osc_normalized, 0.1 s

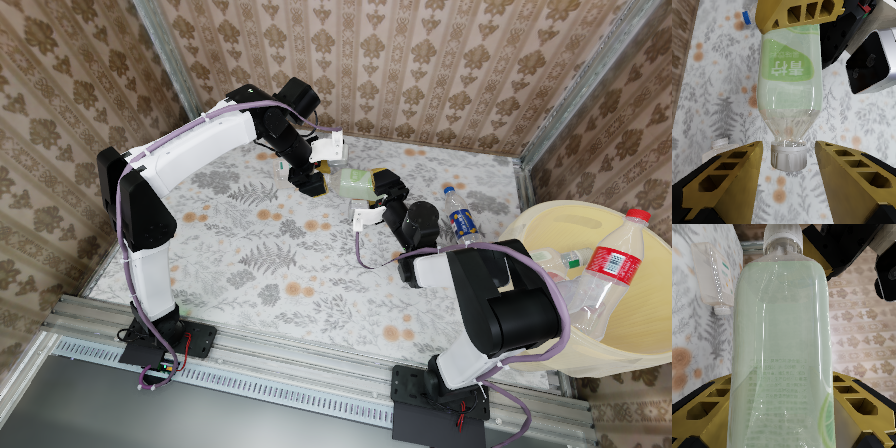R 390 -95 197, 79 61 5, -1 -7 100, 51. L 361 14 205, 11 -51 -85, -99 -14 -4, 53. Camera -92 -100 751, 53 10 -84, 19 -98 0

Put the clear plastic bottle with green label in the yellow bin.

[-0.002, 0.001, -0.001, 0.000, 0.000, 0.000, 0.78, -0.012, 0.009, 0.017, -0.001, 0.000, -0.012, -0.13]
